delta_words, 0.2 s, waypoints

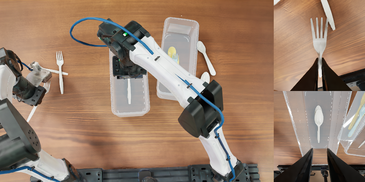R -3 755 291, 2 100 -1, 100 -2 5, 34. L -332 838 225, 5 100 -6, 92 -7 -38, 7. Camera 899, 3 95 30, 100 -3 0

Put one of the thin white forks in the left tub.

R right 19 up 15 away 4 tipleft 1 open 1 L right 49 up 59 away 21 tipaway 3 ccw 7 tipleft 3 close 7
